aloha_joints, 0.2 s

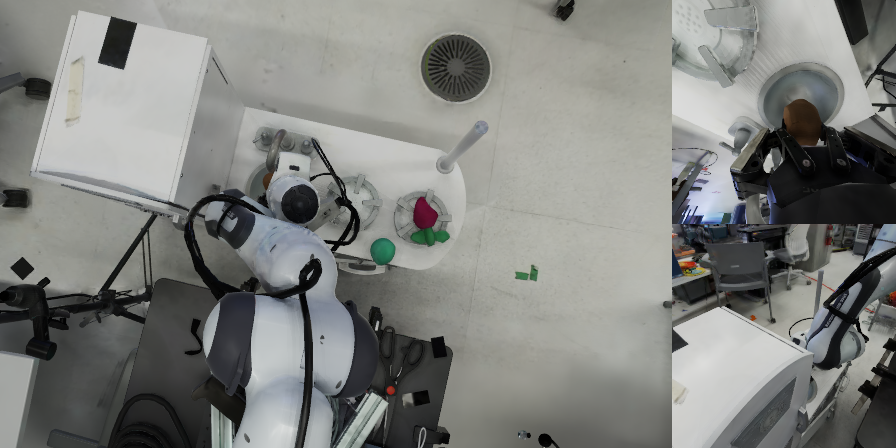R joints -1 77 16 -96 16 183 -67, 581 177 42, 16 27 -95, -80 60 4, 51. Camera 434 -4 1351, 8 2 -100, 28 -96 0
[-0.014, 1.346, 0.278, -1.671, 0.281, 3.185, -1.164, 0.59]

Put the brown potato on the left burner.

[-0.106, 1.256, 0.298, -1.801, 0.261, 3.202, -1.205, 0.13]
